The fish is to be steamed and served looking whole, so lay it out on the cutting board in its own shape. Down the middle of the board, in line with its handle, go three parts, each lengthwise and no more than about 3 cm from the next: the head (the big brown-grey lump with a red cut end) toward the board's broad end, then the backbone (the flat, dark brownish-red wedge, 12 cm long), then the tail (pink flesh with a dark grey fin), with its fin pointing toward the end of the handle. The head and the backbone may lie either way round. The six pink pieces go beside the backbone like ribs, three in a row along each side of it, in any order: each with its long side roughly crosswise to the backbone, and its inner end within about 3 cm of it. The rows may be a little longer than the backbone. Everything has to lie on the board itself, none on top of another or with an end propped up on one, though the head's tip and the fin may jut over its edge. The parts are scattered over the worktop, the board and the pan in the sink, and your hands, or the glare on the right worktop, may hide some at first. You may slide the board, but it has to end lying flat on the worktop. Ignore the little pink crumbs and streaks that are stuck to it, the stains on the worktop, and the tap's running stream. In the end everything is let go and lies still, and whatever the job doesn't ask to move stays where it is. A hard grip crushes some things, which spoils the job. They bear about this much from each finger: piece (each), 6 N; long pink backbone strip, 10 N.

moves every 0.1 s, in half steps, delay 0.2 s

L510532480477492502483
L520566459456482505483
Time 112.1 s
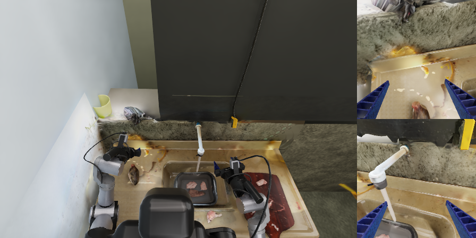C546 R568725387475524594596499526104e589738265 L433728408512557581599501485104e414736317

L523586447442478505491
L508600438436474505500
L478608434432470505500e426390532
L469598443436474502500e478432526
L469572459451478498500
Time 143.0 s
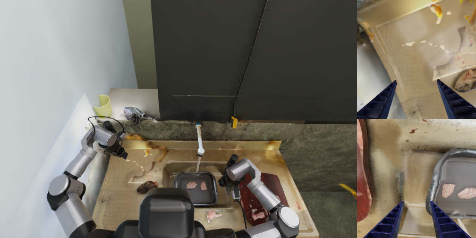C546 R572773369499600506401500485048e604701302 L415742398507597523595500468076e390685325

R404560542502486500500
R433574527500490500500
R456578518502490502500
R482572507502494500500
R494562499500496500500e481538494
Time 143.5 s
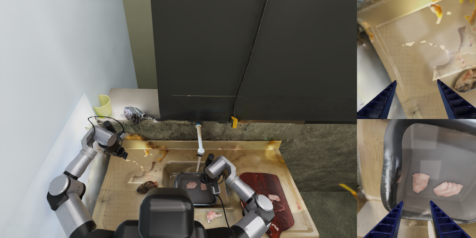C546 R552786379498600508403500476048e592713315 L415742398507597523595500468076e390685325

R498532498e489524496
R498510498
R499498504
hold
hold
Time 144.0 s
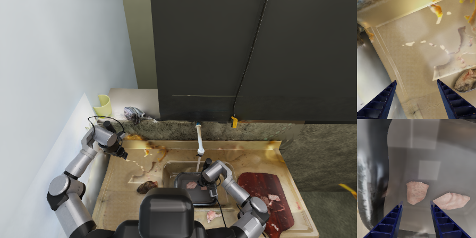C546 R550796379498600508404500473048e589719314 L415742398507597523595500468076e390685325

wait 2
R500514498
R501528494
R502536490
R502534492
R501524496
R501516496
R500508498498500500483
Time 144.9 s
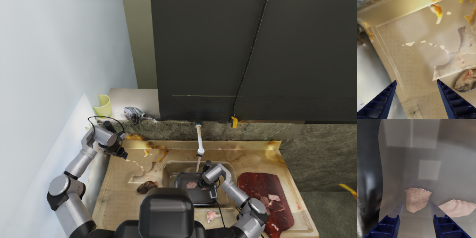C546 R550802378497600509404500473048e588721313 L415742398507597523595500468076e390685325

R501504496498500500483
R501502496500500500491
hold
hold
hold
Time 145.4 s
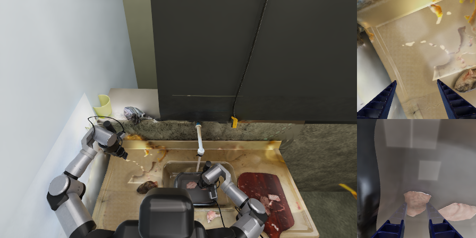C546 R550803378497600509404500473034e588721313 L415742398507597523595500468076e390685325

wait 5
R500482500
R500464500
R506434501
R513416498
R526408493
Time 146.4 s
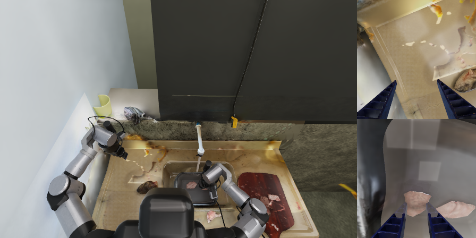C546 R551797377498600508404500473034e591718312 L415742398507597523595500468076e390685325

R534410484
R538422485
R534436484e526470481
R518464491e512488490
R504488501
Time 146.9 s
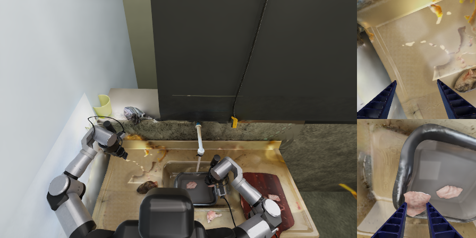C546 R559778373498600508404500473034e598709310 L415742398507597523595500468076e390685325

hold
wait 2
R528494504492484498500
R560490504487468495500
R596486507485460491500
R611486504485452491500
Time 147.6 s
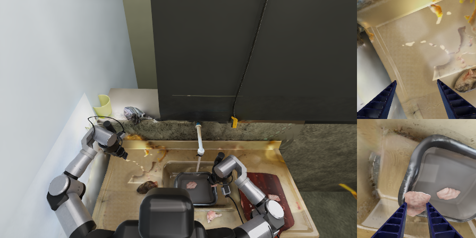C546 R564775372498600505407500464034e600707309 L415742398507597523595500468076e390685325

R619482495489450492500
R620482483491448492500
R613482464497448495500
R607482446500448500500
R592482427501446504500
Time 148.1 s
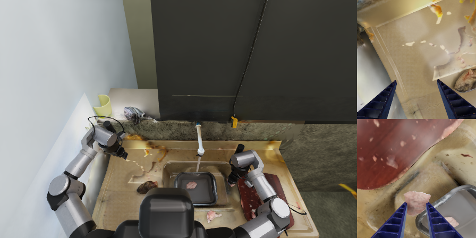C546 R592771370505600496436500423034e603698307 L415742398507597523595500468076e390685325

R577484413503444507500
R567490409504448511500
R561494408503452515500
R552512425502460513500
R545526440500470510500
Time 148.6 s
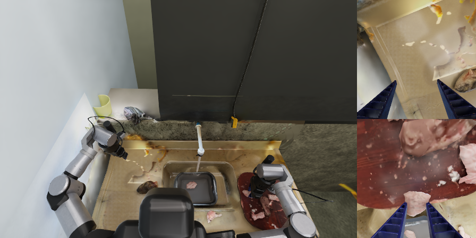C546 R613767348496600501488500401034e612683288 L415742398507597523595500468076e390685325

R523532468498486508500e502504492
R512530492
R502526502
R502522500
R502512502502502498509
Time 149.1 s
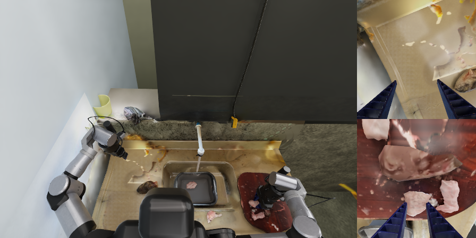C546 R619774340491600499502499400034e612680283 L415742398507597523595500468076e390685325

R502504502502500498509
R500500500500500500506
hold
hold
hold
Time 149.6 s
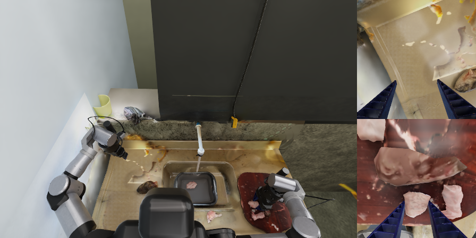C546 R619775340491600500501500400042e612680283 L415742398507597523595500468076e390685325

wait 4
R500474500
R500446500
R468442506501478496540
R433454509499456494540
R399470514501440494530
R386480520503430495511
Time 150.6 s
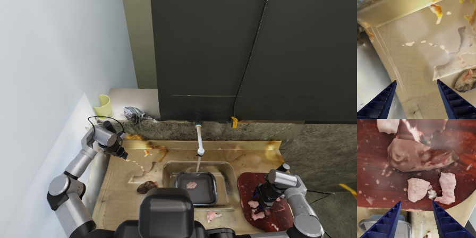C546 R615766341493600499510500401065e611675284 L415742398507597523595500468076e390685325

R376490520503428496500
R373492523505428495500
R373492523507426495500
R373492521507426497500
R376494520507428497500
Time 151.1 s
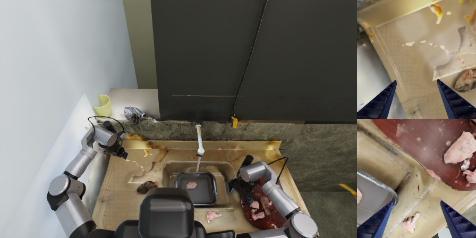C546 R583762347500600500571500430085e610685293 L415742398507597523595500468076e390685325

R378494520507428497500
R378494520507428497500
R378494520509428498500e444514587
R378494520508428500500e439500582
R380494521508428500500
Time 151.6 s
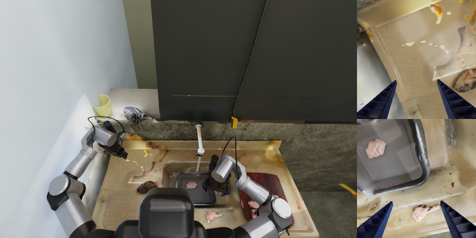C546 R554761351501600505598500481085e601698310 L415742398507597523595500468076e390685325

R380494519508430500500
R382494519508430502500
R382494519505430503500e423482560
R382494521505432503500e422472554
R383494521507432504500
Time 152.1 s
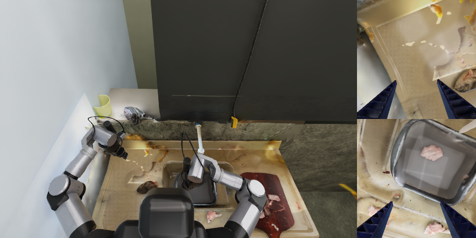C546 R518759357492599511585501552085e580700330 L415742398507597523595500468076e390685325

R382496519505432505500
R382496521505432505500
R381496523505432507500e411480527
R383496521503434507500e409478518
R389498523503436505500
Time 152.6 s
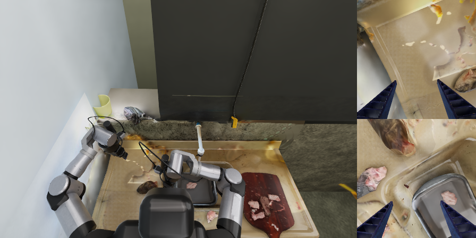C546 R486758362480598507535500594085e557696340 L415742398507597523595500468076e390685325

R399504516501444506500
R409510516499450506500
R436522514499464504500
R457532510500478502500
R482522507498490500500
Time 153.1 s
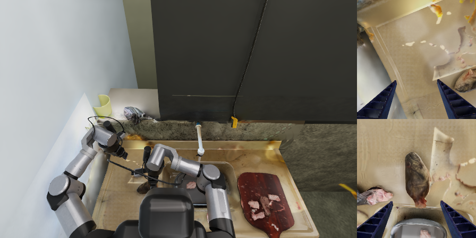C546 R463759366475597497487500599085e537694342 L415742398507597523595500468076e390685325

R495508503
hold
hold
hold
R496518497
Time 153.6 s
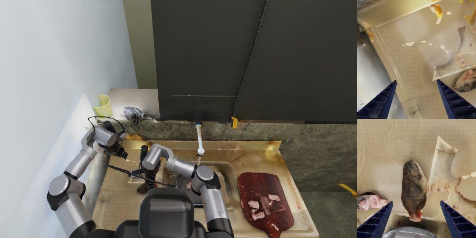C546 R459763367475597495480500598085e531696340 L415742398507597523595500468076e390685325

R493534495500498500500
R497560495
R500576500
R504568499
R502550498
R500524500500500500467
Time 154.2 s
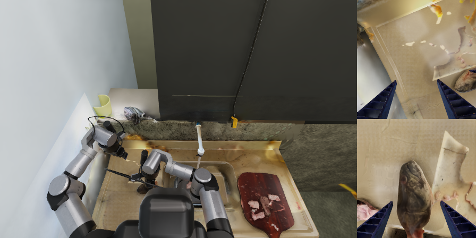C546 R458776366475597494479500598085e530701339 L415742398507597523595500468076e390685325

R502510500500500500467
R502502502502500500479
R502500502500500500491
R502500502500500500491
R502500502500500500491
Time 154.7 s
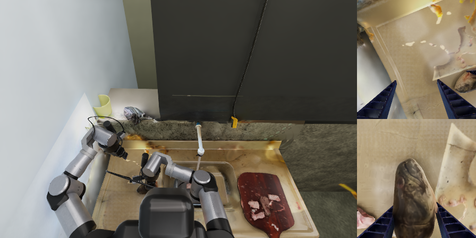C546 R458779366475597494479500598061e529704339 L415742398507597523595500468076e390685325

hold
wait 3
R500482500
R500464500
R506434499
R515416499
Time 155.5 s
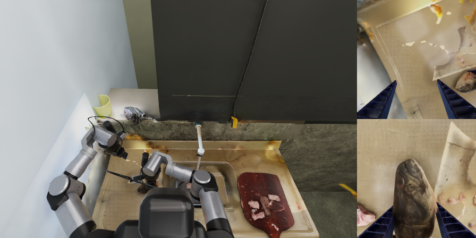C546 R459776366475597494479500598061e530702339 L415742398507597523595500468076e390685325

R508444500
R498482498
R499498496
R499500496
hold
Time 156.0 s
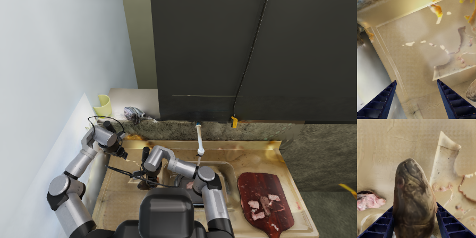C546 R461766366475597494479500598061e536697341 L415742398507597523595500468076e390685325

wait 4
R533500496500510500490
R569498493500520500490
R602500490502528500490
R615498484502532500490
R622498482500534500490
R622496482500534500490
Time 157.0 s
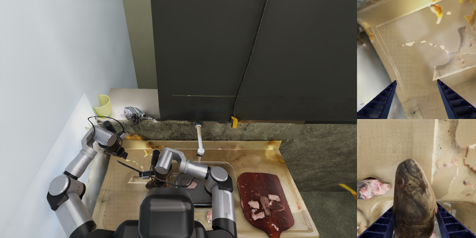C546 R480766364474597500500500600061e554699339 L415742398507597523595500468076e390685325

R626496484500534500490e616512452
R626496484502536500490e612508441
R626498484502538500490
R624498484502536500490
R623498486500536502490
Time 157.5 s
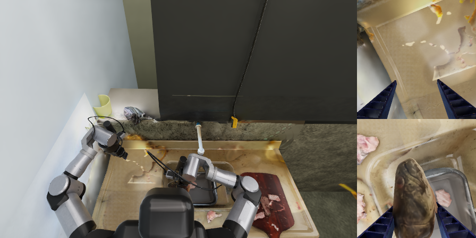C546 R511765361476597508531500595061e581699329 L415742398507597523595500468076e390685325

R625496488500536502490
R627496495500538500490
R629498497500538498490e557460411
R630498504500538500490e543458417
R627498509502538500490
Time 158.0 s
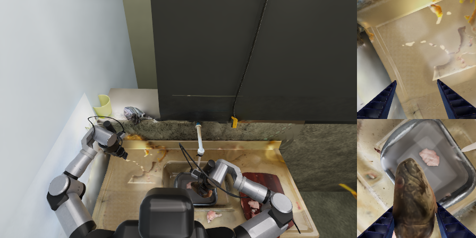C546 R548764358480597516564500577061e604688306 L415742398507597523595500468076e390685325

R633498519502540498490
R631498518500538500490
R634498523500538500490
R636498525500540498490
R635496527500540498490
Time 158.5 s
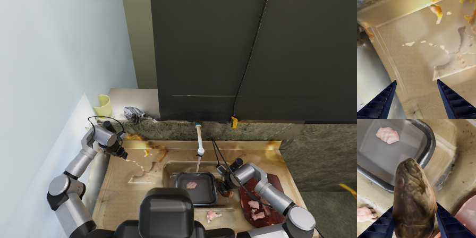C546 R580764361486597522586501551061e610678291 L415742398507597523595500468076e390685325

R634496525500540498490
R634498523500540498490
R632500522500540500490
R626504521500538500490
R622504522502536500490e494556531
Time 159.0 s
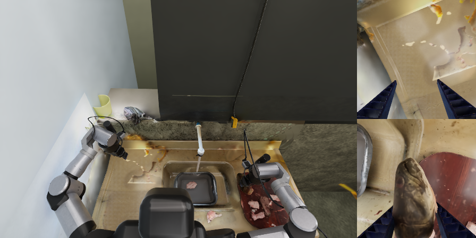C546 R614764367495597525598500518061e610679291 L415742398507597523595500468076e390685325

R600518518502530500490e491558535
R576530515502526500490
R541534508500514500490
R514532503
R502526502
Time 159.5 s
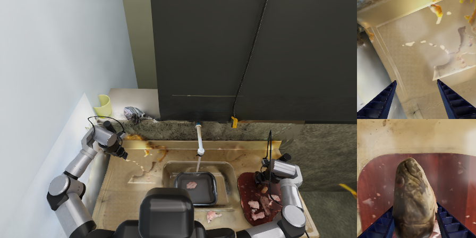C546 R636768371501597526600500495061e609689298 L415742398507597523595500468076e390685325

R502522498
R504514499500500498516
R502506498500500498516
R500502500500500500511
R502500500
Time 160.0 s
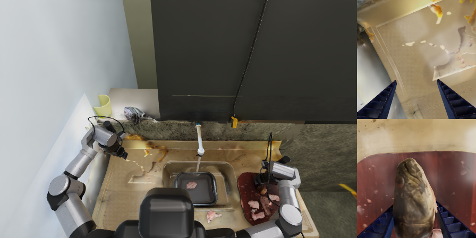C546 R636773371501597526600500494069e608692299 L415742398507597523595500468076e390685325

hold
hold
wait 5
R500478498
R500456498
R501430504
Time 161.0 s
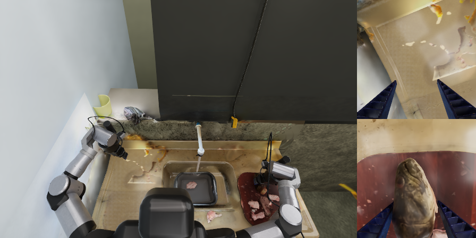C546 R637773371501597526600500494075e608691299 L415742398507597523595500468076e390685325

R497420505
R452434496502498500500
R405454485500494500500
R379484474496488499500
R373498472498490500500
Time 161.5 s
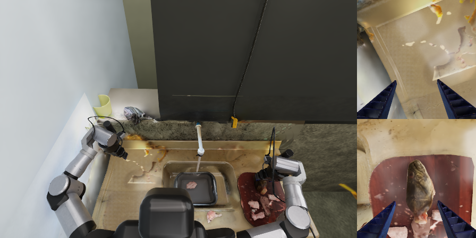C546 R628756369501597526600500494075e610681294 L415742398507597523595500468076e390685325

R369508470498492500500
R371510470496490499500
R373510470496490501500e502508500
R373508472498492502500
R371508474500490500500
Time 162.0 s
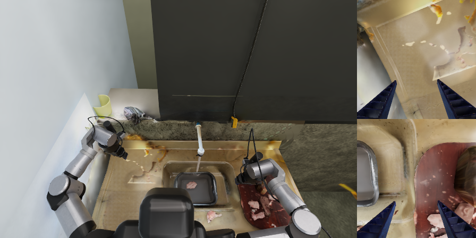C546 R596757363500597523600500500075e610675290 L415742398507597523595500468076e390685325

R369506474500490500500
R369506472498490502500
R371506472498490502500
R373508474498492500500
R373508472498490500500e453570582
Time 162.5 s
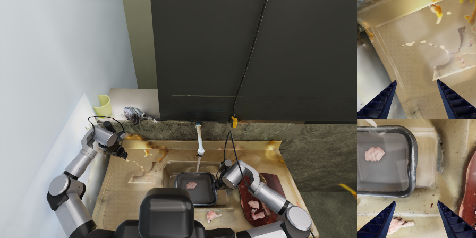C546 R563759356499598522600500505075e607687299 L415742398507597523595500468076e390685325

R373506472500490502500
R375506473500492502500
R375506473498492500500
R375506473498490500500e405512589
R377508473498492500500e398498580
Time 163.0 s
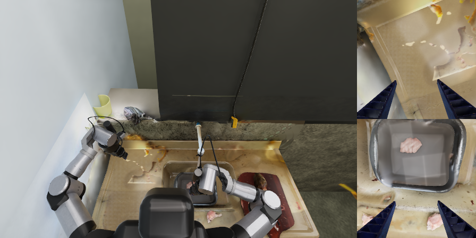C546 R530762349497598520599500510075e591701320 L415742398507597523595500468076e390685325

R379508474498492498500
R378508476498492498500
R378508476498494500500
R382510476498496500500e385480536
R386512477500494500500e389468527
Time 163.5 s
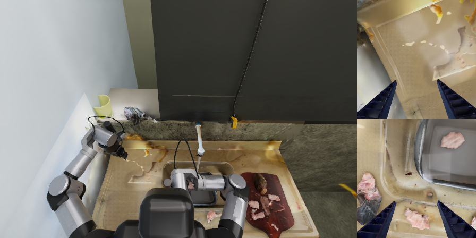C546 R501763342496598518599501517075e565704336 L415742398507597523595500468076e390685325

R404516483
R416520483498496498500
R441528488
R463536493e465480501
R484524497e487476504
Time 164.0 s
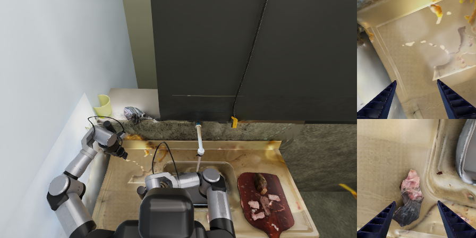C546 R473768337496598517598500522075e539702340 L415742398507597523595500468076e390685325

R500506502
hold
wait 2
R500518500
R502534502
R502540500
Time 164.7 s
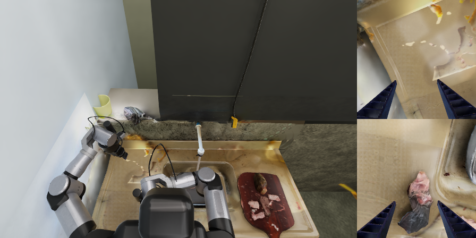C546 R471772337496598517598500521075e535700340 L415742398507597523595500468076e390685325

R500536500e500500500
R500520498500500500470e500494502
R504506503500500500471
R502500502500500500482
R500500500500500500492
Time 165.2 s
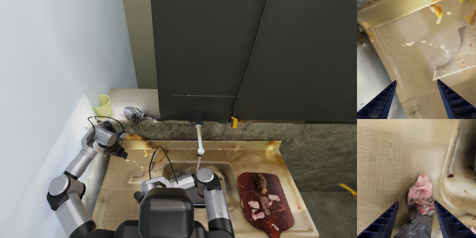C546 R471779336496598517598500521059e535701340 L415742398507597523595500468076e390685325

R500500500500500500492
R500500500500500500492
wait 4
R500482500
R500464500
R506440499
R517426497
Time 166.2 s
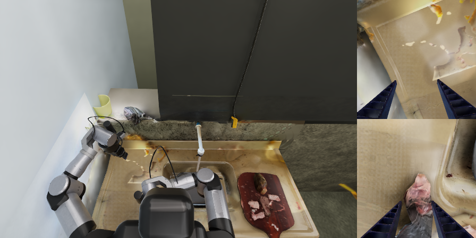C546 R472777336497599517598500521054e536700340 L415742398507597523595500468076e390685325

R510452500e513460507
R502484502e505476503
hold
hold
hold
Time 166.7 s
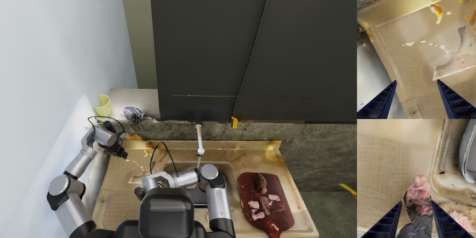C546 R474766337496598517598500521054e541693342 L415742398507597523595500468076e390685325

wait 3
R534500495494500501490
R567500491487500502490
R598498489485500503490
R611496486483500503490
R621496486483500503490
R621496486485500503490
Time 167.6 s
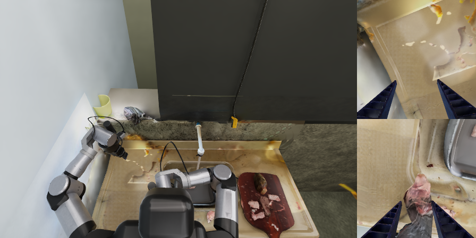C546 R493766334496600507598503521053e559693339 L415742398507597523595500468076e390685325

R624498484487500502490
R623498486487500502490
R623498486489500502490
R623498488493502503490
R623498486494500501490
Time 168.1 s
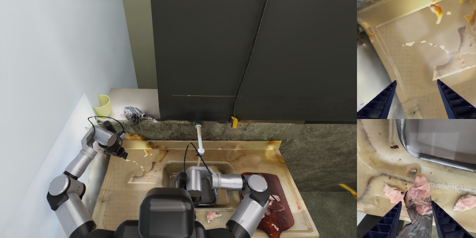C546 R526765331494600494597507521053e590688323 L415742398507597523595500468076e390685325

R625496486
R626496484
R626498482e540442392
R625498478e523434396
R627498479502504498490
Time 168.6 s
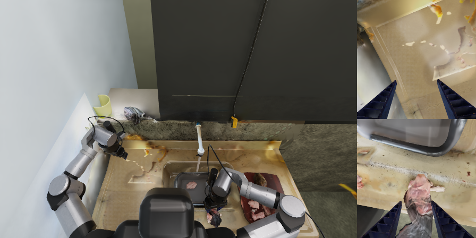C546 R559765327493599492597509523053e607673297 L415742398507597523595500468076e390685325

R629498475507506497490
R628500471507504497490
R627500466507504497490
R628498464509506498490
R630498463513506496490e469446459
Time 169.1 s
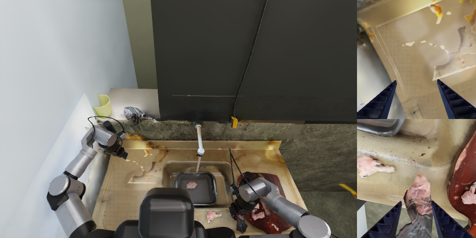C546 R588764321493600497597507523053e607657276 L415742398507597523595500468076e390685325

R630500463515504497490e474460468
R628502460513504495490
R621506465515504495490
R597518473515504497490
R580530477511504496490
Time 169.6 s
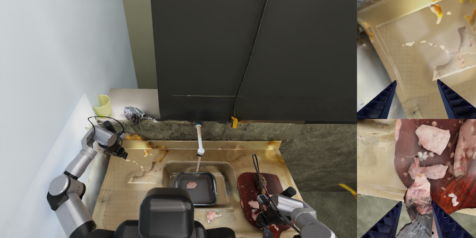C546 R619764313494599510597503523053e601648267 L415742398507597523595500468076e390685325

R541536488505502497490
R515534497
R500528500
R503522496
R505512497500500500516
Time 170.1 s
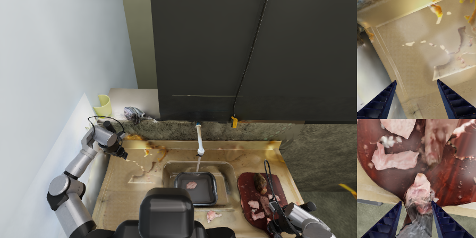C546 R631771310496598517598500521053e604652266 L415742398507597523595500468076e390685325

R502504498500500500516
R502502498500500500512
hold
hold
hold
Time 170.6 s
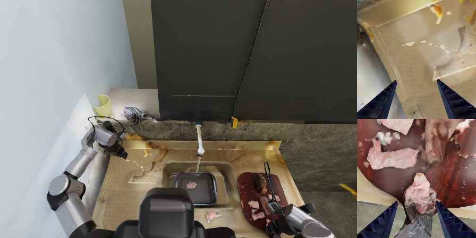C546 R631773309496598517598500520068e604653267 L415742398507597523595500468076e390685325

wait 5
R500472500
R500446500
R481444525496520497487
R458458545493542496487
R440476555491546496492
R458490536492530498500
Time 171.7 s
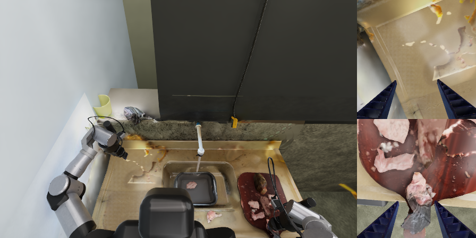C546 R630765312500599515600499508060e602649266 L415742398507597523595500468076e390685325

R451498541494532501500
R468498528494530499500
R448500545494534499500
R463502529494530499500
R443502550494536501500
